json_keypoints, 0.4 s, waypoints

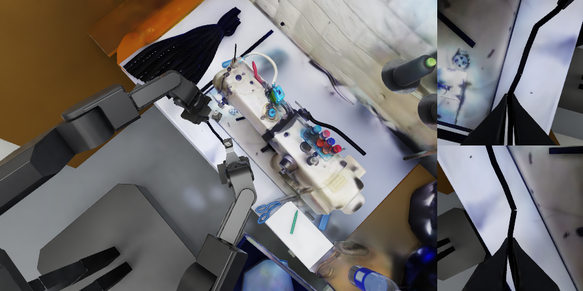R 562 -54 13, 16 34 -93, 89 -45 -1, 8. L 605 124 14, 10 -37 -92, -96 -27 0, 9. Camera 437 -128 980, 14 15 -98, 74 -67 0
{"right": {"points": [542.4, -94.7, 124.7, 549.0, -47.8, 13.5, 574.2, -60.5, 13.2]}, "left": {"points": [592.2, 168.9, 124.2, 590.8, 120.3, 13.6, 618.5, 128.2, 13.5]}}

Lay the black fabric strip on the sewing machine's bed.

{"right": {"points": [540.2, -95.6, 121.1, 549.0, -50.8, 9.6, 568.9, -60.9, 9.3]}, "left": {"points": [587.5, 168.6, 117.0, 587.3, 120.9, 6.3, 610.0, 127.2, 6.0]}}
